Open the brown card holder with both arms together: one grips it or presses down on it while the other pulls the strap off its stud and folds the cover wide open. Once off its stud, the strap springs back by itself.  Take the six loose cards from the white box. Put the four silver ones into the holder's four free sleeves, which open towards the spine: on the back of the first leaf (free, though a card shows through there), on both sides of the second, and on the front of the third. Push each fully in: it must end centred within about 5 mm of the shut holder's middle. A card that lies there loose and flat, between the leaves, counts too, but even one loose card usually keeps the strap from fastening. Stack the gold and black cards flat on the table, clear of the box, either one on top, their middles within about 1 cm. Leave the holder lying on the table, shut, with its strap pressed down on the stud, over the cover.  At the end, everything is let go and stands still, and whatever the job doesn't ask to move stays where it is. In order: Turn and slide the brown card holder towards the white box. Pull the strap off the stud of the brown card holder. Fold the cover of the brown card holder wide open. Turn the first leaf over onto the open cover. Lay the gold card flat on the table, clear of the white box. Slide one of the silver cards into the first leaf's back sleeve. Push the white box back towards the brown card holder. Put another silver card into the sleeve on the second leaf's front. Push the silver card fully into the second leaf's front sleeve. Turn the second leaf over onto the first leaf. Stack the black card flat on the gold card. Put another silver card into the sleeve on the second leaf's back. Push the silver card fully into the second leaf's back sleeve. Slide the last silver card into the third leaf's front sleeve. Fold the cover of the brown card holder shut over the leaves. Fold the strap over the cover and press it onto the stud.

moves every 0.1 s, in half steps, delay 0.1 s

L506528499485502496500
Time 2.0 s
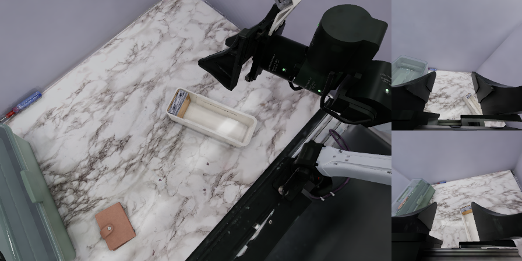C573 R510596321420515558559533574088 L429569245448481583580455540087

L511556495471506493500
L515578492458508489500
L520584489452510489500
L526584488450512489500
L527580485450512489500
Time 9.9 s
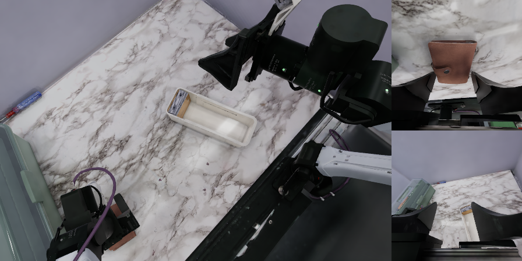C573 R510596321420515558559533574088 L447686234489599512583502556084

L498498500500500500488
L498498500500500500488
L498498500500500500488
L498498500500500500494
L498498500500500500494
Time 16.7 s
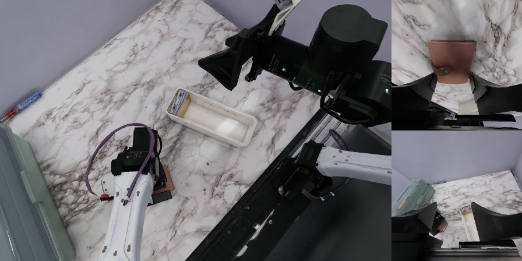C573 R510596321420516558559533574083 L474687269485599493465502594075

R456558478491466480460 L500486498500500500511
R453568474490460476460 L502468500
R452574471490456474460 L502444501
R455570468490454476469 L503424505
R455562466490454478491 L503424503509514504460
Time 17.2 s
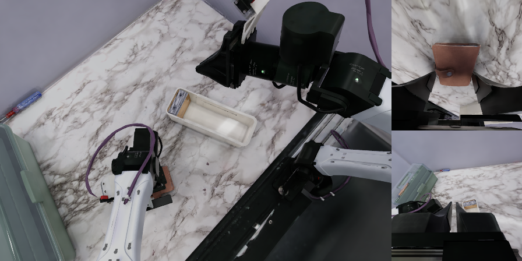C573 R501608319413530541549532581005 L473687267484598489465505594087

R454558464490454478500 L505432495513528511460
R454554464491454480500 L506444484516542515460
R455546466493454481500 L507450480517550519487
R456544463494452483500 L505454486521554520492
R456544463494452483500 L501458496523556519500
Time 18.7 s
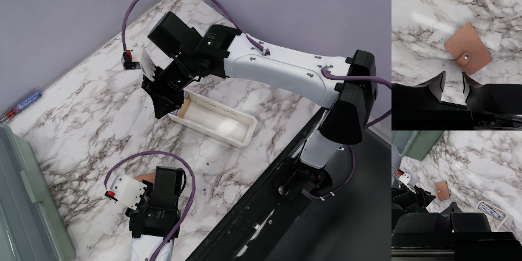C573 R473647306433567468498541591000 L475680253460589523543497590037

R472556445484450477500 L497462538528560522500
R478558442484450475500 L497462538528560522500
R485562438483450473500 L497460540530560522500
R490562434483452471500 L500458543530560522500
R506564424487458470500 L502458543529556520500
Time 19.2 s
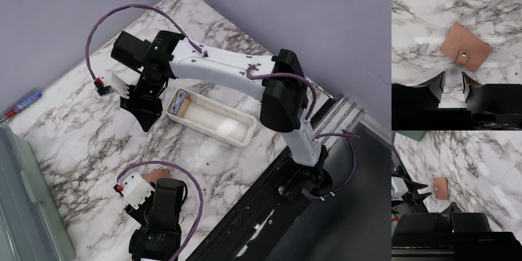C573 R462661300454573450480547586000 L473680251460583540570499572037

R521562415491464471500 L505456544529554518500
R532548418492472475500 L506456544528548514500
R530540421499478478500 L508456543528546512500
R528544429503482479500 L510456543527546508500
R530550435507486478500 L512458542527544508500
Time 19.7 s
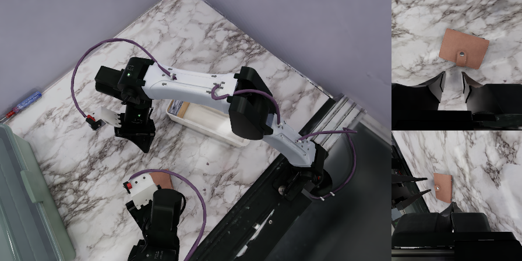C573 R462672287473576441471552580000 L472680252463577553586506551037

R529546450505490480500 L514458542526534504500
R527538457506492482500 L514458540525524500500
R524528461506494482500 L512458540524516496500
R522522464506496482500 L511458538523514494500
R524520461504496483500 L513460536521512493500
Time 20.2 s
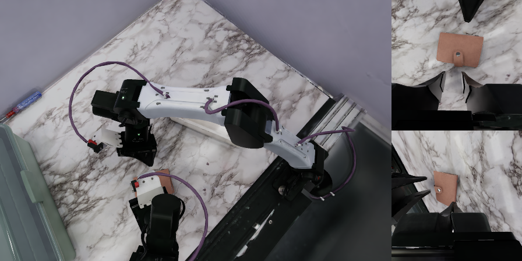C573 R465678279483581443468550581000 L472680252467574559591509540037

R524520463502496483500 L512460534521510493500
R525520469502498483500 L509464531519508493500
R524518474502498483500 L508472525515504494500
R525518475502500483500 L504486516508502498500
R524516474502498483500 L502496508
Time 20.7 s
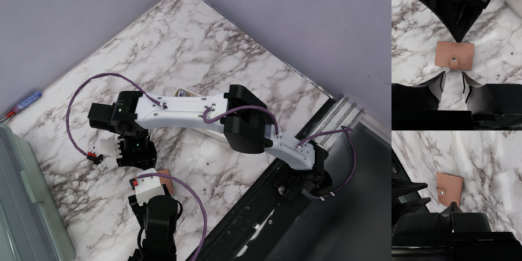C573 R466679274487583446467548581000 L474675256473569567593502536037

R525516475500500484500
R524514480500500484500
R523514484498500484500
R522512489499502486500
R522510489499502486500
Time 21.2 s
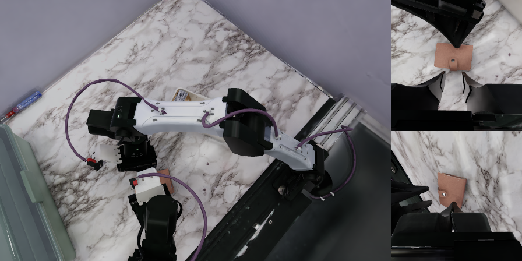C573 R466681272489584447467548581000 L474675257473569567593502536037

R520508489499500488500
R520506489499500488500
R520506489497500488500
R517506492498500490500
R514506497498500492500
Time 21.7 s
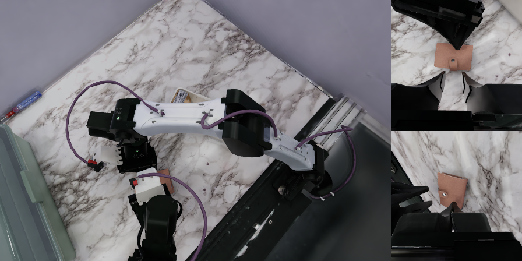C573 R467681271491584447468548582000 L474675257473569567593502536037

R510504498
R506500499
hold
hold
hold
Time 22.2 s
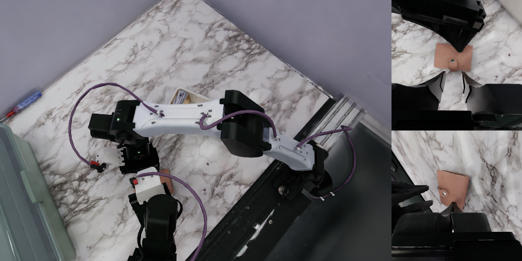C573 R469682271494584446470550581000 L474675257473569567593502536037

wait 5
R496504501
R496510501
R496510501
R496516501
R494520501
R492518500
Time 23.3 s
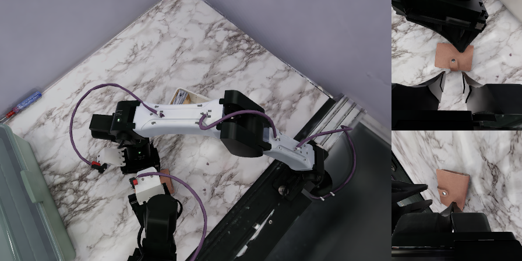C573 R469683270495584446470550581000 L473675257472569567593503536037

R490520500
R490520500
R490518502
R492522502
R490524502
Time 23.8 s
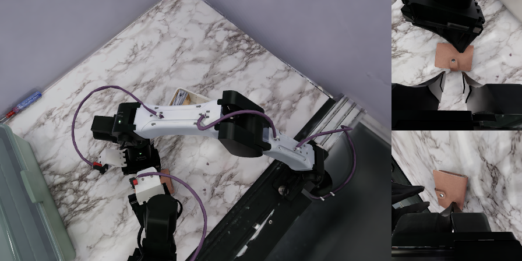C573 R469685270494584446470550581000 L473675257472569567593503536037

R492522502
R494522501
R500500500500500500500
hold
R500498500
R496498501
R497496503
R497494503
R497494503
R497494503 L499502504500504500500
R497494503 L496504509502508500500
R497494503 L495508514502512500500
R497494503 L496508519501514498500
R497494503 L499508521503518497500
R495496503 L503510522503516497500
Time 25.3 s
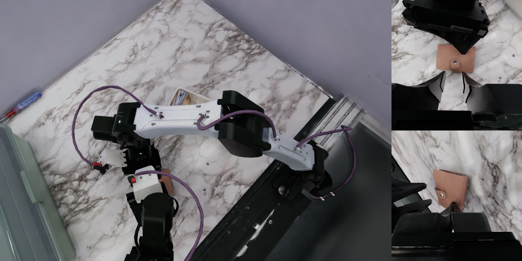C573 R470685270495584446471550581000 L472677258473570566594504534037

R495496503 L504506526505514497500
R495498503 L506506525505510497500
R497500503 L506506525503508497500
L505504528505508497500
L503500528508506498500
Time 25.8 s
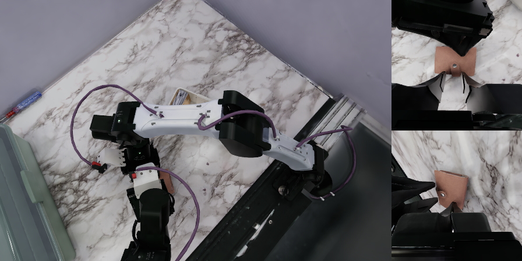C573 R469684271494584446470550581000 L471680260475571566595504531037

L502502526508506498500
L503506522506506499500
L505506519505506497500
L504506516505506497500
L506506515507506496500
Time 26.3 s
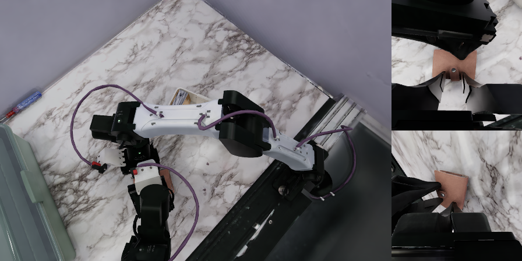C573 R469684271494584446470550581000 L471682262475571566595504531037

L505504513507506496500
L507510511505506497500
L505516505503506497500
L507516502501506498500
L506514499501506498500
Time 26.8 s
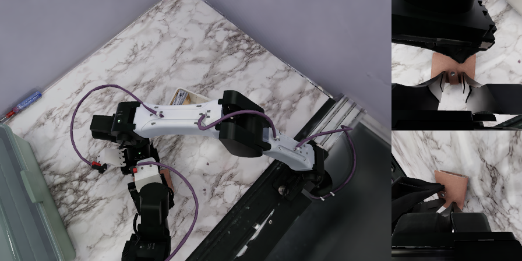C573 R469684271494584446470550581000 L471683264476569568595503531037

L505512497
L505510495
L505512495
L504512493
L504512493
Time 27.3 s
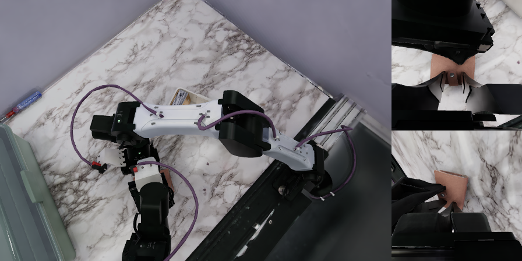C573 R469684271494584446470550581000 L471683265476568569595503530037

L502510493
L502510491
L502510491
L500500500500500500500
hold
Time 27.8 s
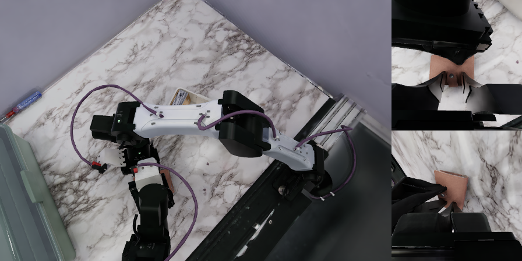C573 R469684271494584446470550581000 L471683265478567571596502529037

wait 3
R500506500500500500504 L500500500500500500494
R500512500 L500500500500500500494
R500512500 L500500500500500500488
R498508500 L500498500500500500488
R498506500 L500500500500500500488
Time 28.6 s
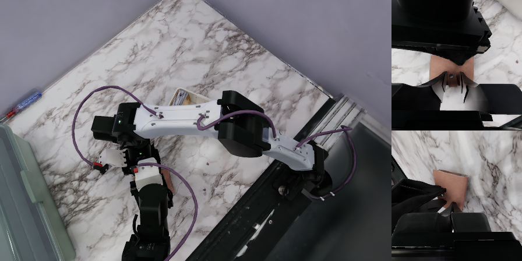C573 R470685270495584446470550581000 L471683265478567571596502528027

R498506500 L500500500500500500488
R498506500 L502500500500500500488
R498506500 L502500500500500500489
R498506500 L502500500500500500494
R498506500 L502500500500500500494
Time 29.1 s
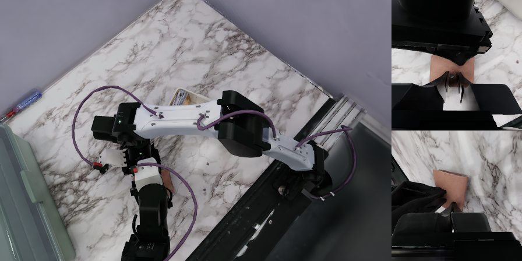C573 R470685270495584446471550581000 L471683265478567571596502528019

R498506500 L502500500500500500494
R496506501 L502500500500500500504
R497506503
R497506503
R497506503
R497506503 L498494492511498503500
R499506502 L499490486523498509500
R496506501 L499486486536498512500
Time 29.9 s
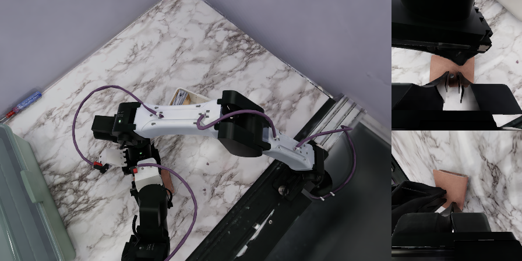C573 R470685270495584446471551581000 L471683265478565572596501528019

R497506503 L501482485543498516500
R497506505 L500480490547498517500
R497506505 L498478492550498521500
R497506505 L500476492537498516500
R497506505 L501474494526498512500
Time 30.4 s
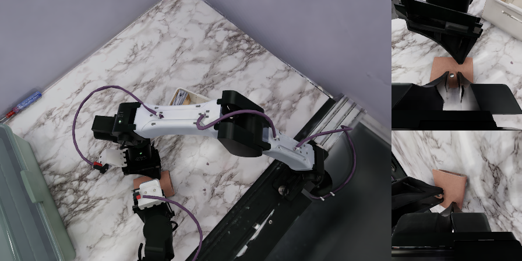C573 R470685270494583445471552580000 L471680263473539588596500529019

R498506507 L500474492512498507500
R499504504 L502472489508498506500
R499504506 L500474492505498505500
R499504506 L501476494505498505500
R499504506 L500482498
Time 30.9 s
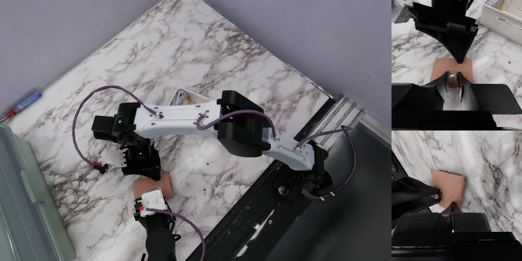C573 R469685269494582444471552580000 L471679261472535589596501529020

R499504506 L500484500
R499504506 L500484500
R499504506 L500484500
R499504506 L500486500
R499504506 L498488500
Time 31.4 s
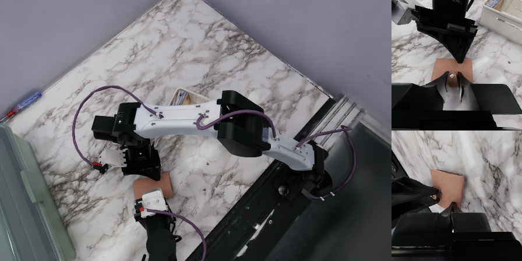C573 R469685269494582444471552580000 L472678261472535589596502530020

R499504506 L499492502
R499506506 L499494502
R499506506 L499496502
R499506506 L499496502
R499506506 L499496502
R499506506 L499496502
R499506506 L499496502
R499506506 L499496502
R499506506 L499496502
R499506506 L499496502
R499506506 L500496502
R499506506 L500496502
R499506506 L499496502
R499506506 L499496502
R499506506 L500496502
R499506506 L500496502
R499506506 L499496502
R499506506504500501490 L499496502500500500521
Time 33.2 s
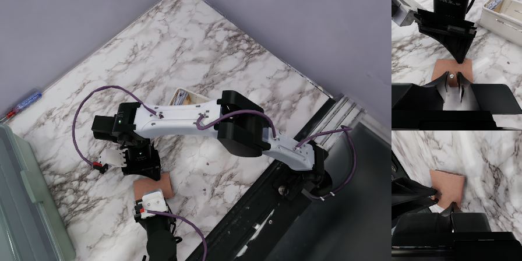C573 R469685269494582444471552580000 L472677261471534590595502530020

R499506506 L499496502500500500521
R499506506 L500498502500500500518
R501504504
R501504504 L502506501
R501504504 L502506501
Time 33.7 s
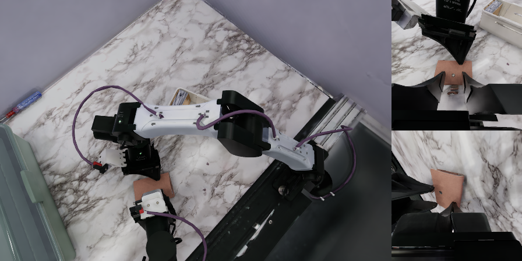C573 R469685270494583444471552580000 L471676261471533590595502530040

R501504506 L502506501
R501504506 L502492501
R501504504 L502478501
R509478504506502509500 L493466473501494485460
R517452504511504518500 L486456444506486472460
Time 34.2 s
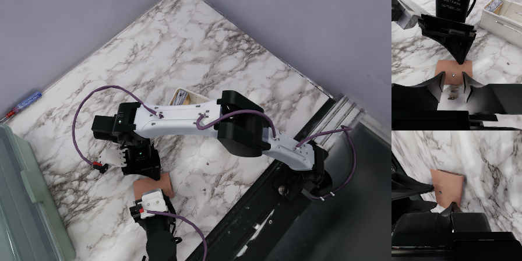C573 R469685270494583444471552580000 L471675261471533590595502530033

R521450501516510533500 L484472436508474447473
R518448498519514545500 L487512437503466427500
R506446490519516555500 L491554447495460413500
R486442485517516564500 L496574451492460405500
R467440481517518572540 L501568452496458400500
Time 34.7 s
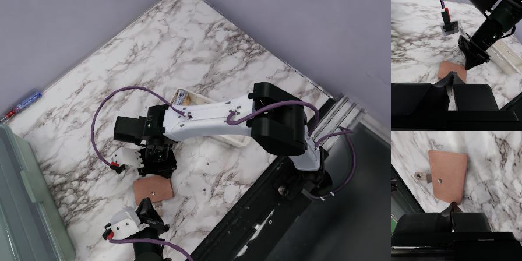C573 R478684271479587454467538587000 L468664255466532588584469544000

R460438481516518574540 L502552456504456398500
R457432484516518576540 L505546460506456398500
R453438493519520578540 L507548461508456395500
R456436490516520576540 L508550463508456395500
R456434490517520578534 L510552463508456395500
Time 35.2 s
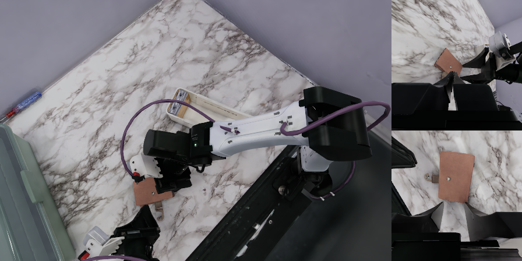C573 R480682268449580467464515592065 L467668250464545582541429557000

R455432494509518562511 L509566471506460404500
R452426495502512549505 L507580480506464412500
R450422496497508538500 L509572486501476436500
R459430493494506528500 L510546491502486458500
R473440492495504520500 L512508499507494478500
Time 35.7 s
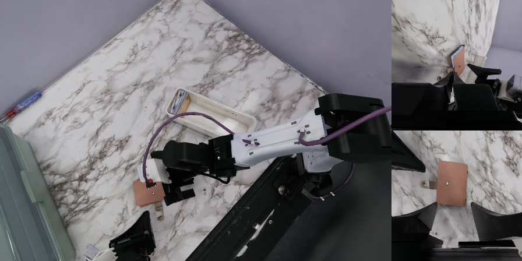C573 R477681268431568477468499595087 L466679246469560574490420560000

R481446490494502518500 L509496502509498487500
R483450488494500516500 L507504496504500491500
R487464489495500512500 L509508494500502492500
R494484493 L506510492499502494500
L504510493
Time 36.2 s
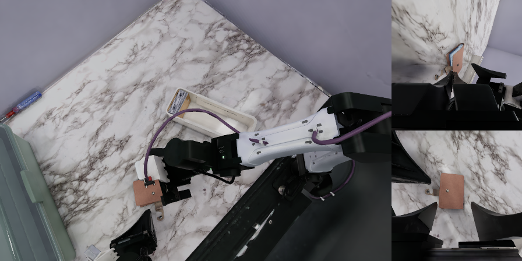C573 R474674267424561478470498595087 L467678247472558576483419556000

L501508494
L499504496
hold
hold
hold
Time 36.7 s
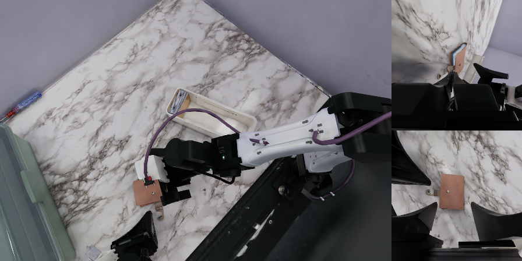C573 R474673267424561478471499596087 L467679246473559576482419556000

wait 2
R501518494
R502530491501502498500
R503538487501504496500
R505542488501506496500
R509542494501508496500
R511536502501508498500
R509538504501506498500
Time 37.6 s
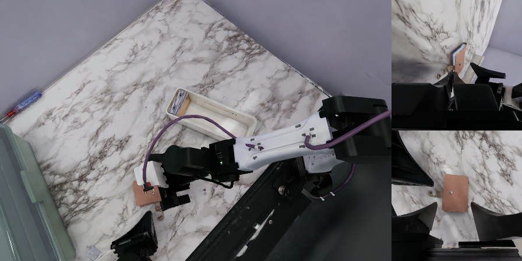C573 R474676264425562477470499595087 L467679246473559576482419556000

R510538506
R508540506
R510540506
R510538506
R510532506
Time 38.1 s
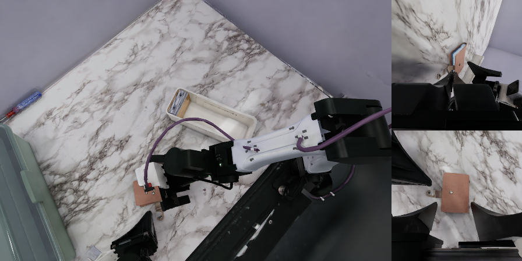C573 R474679264424561477471499596087 L467679246473559576482419556000

R512528505
R512524505
R512524505
R512524505501504496500
R512526505501504496500
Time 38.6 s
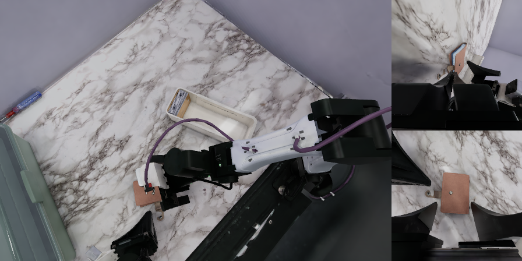C573 R474680264424561477471499596087 L467679246473559576482419556000

R512524505
R507516504
R502504501
R498496500
R498496500
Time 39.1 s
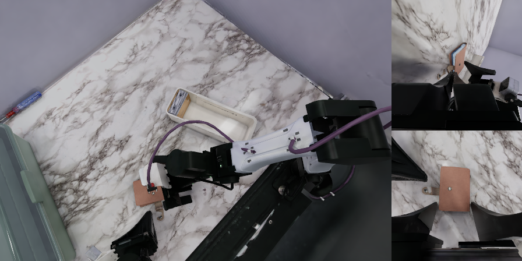C573 R475683265425563479472500596087 L467679246473559576482419556000

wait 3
R500500500
hold
hold
R500500500500500500495
R500500500500500500495
R500500500500500500494
R500500500500500500494
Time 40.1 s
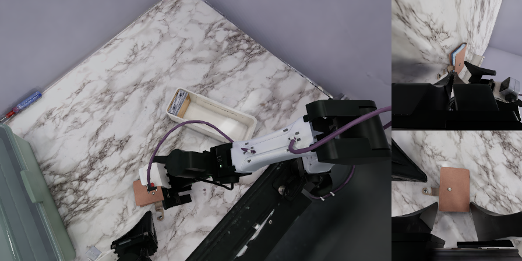C573 R475683265425562479473499596082 L467679246473559576482419556000

R500500500500500500495
R500500500500500500494
R500500500500500500494
R500500500500500500495
R500500500500500500494
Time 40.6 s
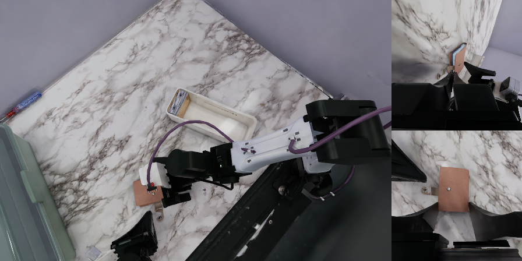C573 R475683265425563479473499596075 L467679246473559576482419556000

R500500500500500500495
R500500500500500500495
R500500500500500500507
hold
hold
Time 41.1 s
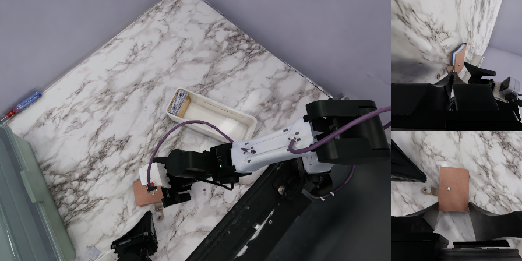C573 R475683265425563479473499596075 L467679246473559576482419556000

hold
R500498500491500498500 L500500500500500500507
R499494502485500496500
R499492504476500494500
R500490500469498491500
R500488500467498490500 L498502507
R498490500466498488500 L495504512
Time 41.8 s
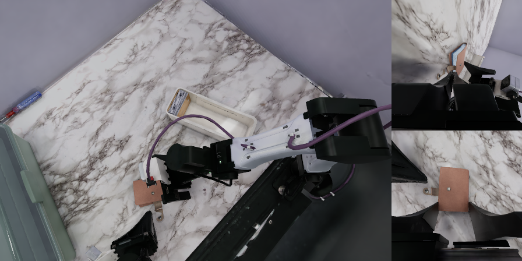C573 R475682265425561475473507596075 L467679246473559576482419556000

R498490500468496487500 L492506518500502500500
R496490499466496488500 L492502525500504500500
R498490499466496488500 L495494532504508501500
R498490500466496488500 L498488535508510500500
R498490499466496488500 L502490534508510500500
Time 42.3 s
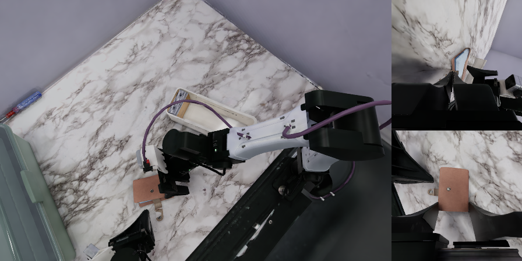C573 R475681267428560465475525593075 L464682247471561574482421559000

R498490499466496486500 L502492534506510499500
R498490500466496486500 L503490536508510498500
R500490500464494486500 L503488538508510498500
R502490500464494486500 L505490536508508498500
R502490500464496486500 L504492534506508499500
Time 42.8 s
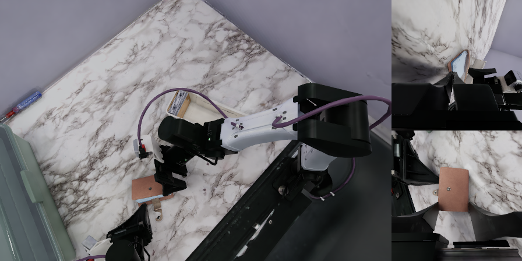C573 R474680268431556455477542588075 L463683251472561574484421559000

R503492497473496490500 L505490528506508499500
R503494495482496492500 L505490528505508497500
R504496493488496493500 L505492528505506497500
R504496493490494494500 L505494530505506497500
R503496495490494494500 L505496530505506497500
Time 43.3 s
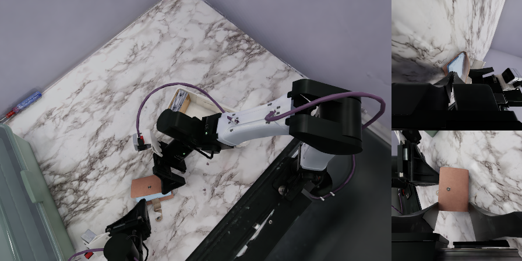C573 R473680269432554449478551583075 L462683255473561575484421559000

R503496495491494496500 L507494527505506497500
R503496495493496496500 L508492523505506497500
R503498497 L507492519505506497500
L508492515505506497500
L509494512503506497500
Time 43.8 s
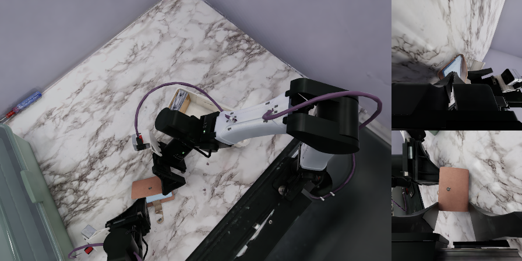C573 R474679268435553446478555580075 L461683257473560575484420558000

L509494512503506497500
R497498503 L509494512503506497500
R497498503 L509494510503506497500
R497498503 L506496507
R497498503 L505498503
